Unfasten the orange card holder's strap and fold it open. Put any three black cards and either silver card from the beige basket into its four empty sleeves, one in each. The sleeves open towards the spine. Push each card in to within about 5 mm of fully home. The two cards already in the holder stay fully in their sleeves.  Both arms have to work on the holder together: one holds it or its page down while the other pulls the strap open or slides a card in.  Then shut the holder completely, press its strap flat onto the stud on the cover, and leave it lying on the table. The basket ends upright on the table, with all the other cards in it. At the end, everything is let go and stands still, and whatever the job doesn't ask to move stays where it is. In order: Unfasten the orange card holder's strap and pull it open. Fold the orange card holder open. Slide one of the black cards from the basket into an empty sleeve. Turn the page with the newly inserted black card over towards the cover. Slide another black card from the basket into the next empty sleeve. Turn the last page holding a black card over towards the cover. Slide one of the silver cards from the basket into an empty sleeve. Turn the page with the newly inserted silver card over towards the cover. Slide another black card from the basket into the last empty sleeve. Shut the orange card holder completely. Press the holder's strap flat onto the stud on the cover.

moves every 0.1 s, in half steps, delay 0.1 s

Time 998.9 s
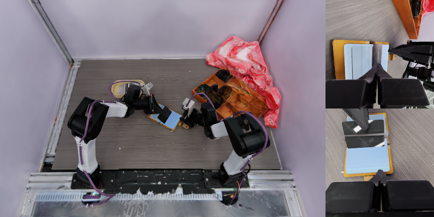C561 R517737367424542550555500584000 L497732373584546527553419475000

L504498507
L505500508499498498500
L505500511
L506502513
L507502515
L507502515
L507502515
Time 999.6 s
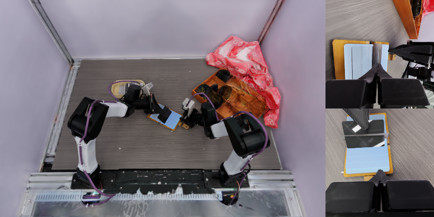C561 R517737367424542550555500584000 L497732373584547527553419475000

L507502515
L506502513
L506502513
L506502513
